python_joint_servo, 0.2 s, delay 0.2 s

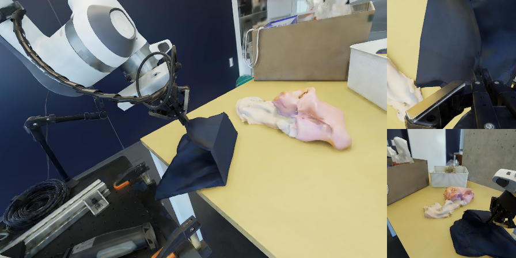R joints 6 7 0 -147 -48 172 -4, 499 93 138, 35 -7 -93, -77 54 -33, 8. Camera 297 -348 374, 40 78 -49, 81 -55 -22
arm.servo_j([0.111, 0.128, -0.003, -2.574, -0.846, 3.004, -0.064])
arm.gripper.move(0.008)

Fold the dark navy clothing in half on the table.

arm.servo_j([0.280, 0.237, -0.092, -2.483, -1.212, 2.962, 0.354])
arm.gripper.move(0.000)
